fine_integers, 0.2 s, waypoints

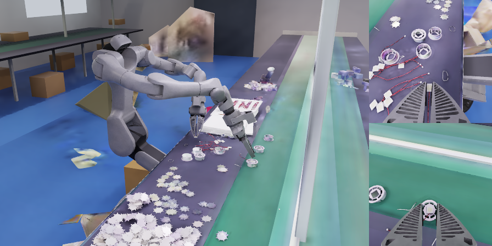R 720 -30 64, 48 11 -87, 24 -97 1, 33. L 371 133 55, 9 -48 -87, -98 -19 0, 12. Camera 967 -1663 813, -33 88 -34, 94 35 0
71987,-3035,6446,-29664,-3653,-7778,3303,37127,13335,5536,21380,-17548,5513,1182

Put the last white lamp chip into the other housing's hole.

71999,-3007,6752,-29622,-3644,-7768,3444,37116,13300,5591,21313,-17580,5479,867
